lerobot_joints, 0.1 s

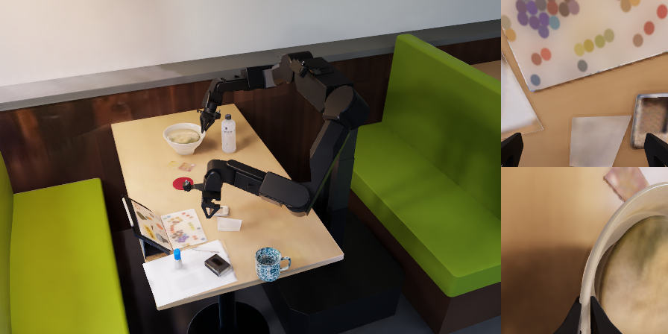R joints -1 60 0 -94 25 64 -15, 363 -435 91, 45 35 -82, 88 0 48, 6. L joints 47 -25 -55 85 46 28 -89, 503 140 105, 16 -6 -98, -30 -95 1, 90. Camera 834 1478 1225, -29 -77 -56, -94 35 0
{"right_j1.pos": -0.8, "right_j2.pos": 59.7, "right_j3.pos": -0.5, "right_j4.pos": -93.6, "right_j5.pos": 25.1, "right_j6.pos": 64.4, "right_j7.pos": -14.6, "right_grip.pos": 6, "left_j1.pos": 47.0, "left_j2.pos": -24.8, "left_j3.pos": -54.5, "left_j4.pos": 85.5, "left_j5.pos": 46.5, "left_j6.pos": 27.9, "left_j7.pos": -88.9, "left_grip.pos": 90}

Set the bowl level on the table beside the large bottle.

{"right_j1.pos": -1.2, "right_j2.pos": 60.0, "right_j3.pos": -1.5, "right_j4.pos": -94.3, "right_j5.pos": 24.0, "right_j6.pos": 65.8, "right_j7.pos": -13.3, "right_grip.pos": 0, "left_j1.pos": 52.1, "left_j2.pos": -22.4, "left_j3.pos": -69.6, "left_j4.pos": 89.0, "left_j5.pos": 52.6, "left_j6.pos": 42.1, "left_j7.pos": -88.9, "left_grip.pos": 92}
